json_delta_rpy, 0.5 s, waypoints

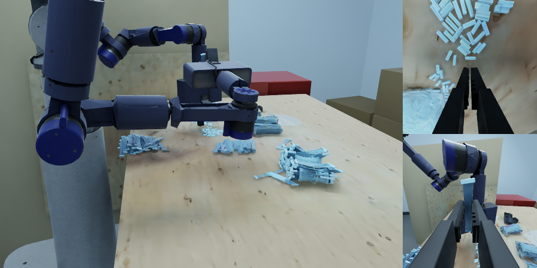R 363 -33 228, 9 99 8, 100 -9 0, 8. L 405 96 22, 1 -1 -100, -97 -22 -1, 3. Camera -4 -915 365, 36 87 -33, 93 -38 0

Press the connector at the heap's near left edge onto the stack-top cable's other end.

{"right": {"position": {"x": 0.5, "y": 0.4, "z": -0.9}, "rotation": {"roll": 0.1, "pitch": -0.3, "yaw": 0.0}, "grip": 0.04}, "left": {"position": {"x": 0.1, "y": 0.0, "z": -6.5}, "rotation": {"roll": -0.1, "pitch": 0.5, "yaw": 0.3}}}
